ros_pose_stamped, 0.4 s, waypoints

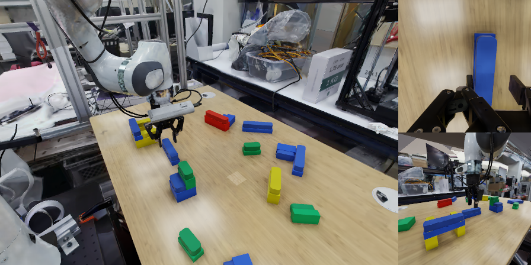R 442 197 69, -1 0 -100, -99 14 1, 52. Camera 224 -384 508, 44 71 -56, 83 -55 -5
pose: {position: {x: 0.4417, y: 0.1973, z: 0.0686}, orientation: {x: 0.657, y: -0.754, z: -0.003, w: 0.004}}
gripper: {position: 0.0516}

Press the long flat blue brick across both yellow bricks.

pose: {position: {x: 0.4469, y: 0.2003, z: 0.0357}, orientation: {x: 0.655, y: -0.756, z: -0.004, w: 0.000}}
gripper: {position: 0.0517}
